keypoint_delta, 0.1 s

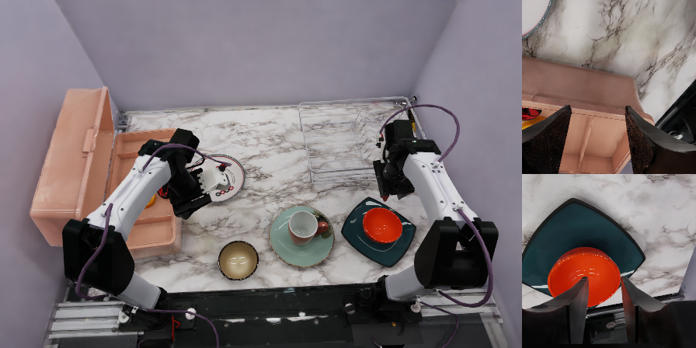R 361 786 443, 18 95 25, 98 -20 3, 34. L -220 783 408, 17 98 5, 34 -1 -94, 57. Camera 924, -1 84 55, 100 1 0

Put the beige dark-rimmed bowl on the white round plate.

R500500500495501500504499500 L526509488517493497519501488
